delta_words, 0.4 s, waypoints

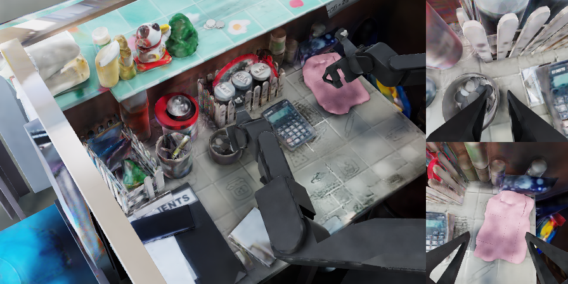R 359 1164 1051, -37 81 46, 78 0 62, 98. L 71 1224 861, -20 83 52, 94 1 35, 35. Camera 1267, 0 82 57, 100 0 0

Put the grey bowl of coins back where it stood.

R right 0 tipaway 0 open 2 L right 25 up 60 near 47 tipaway 0 open 1
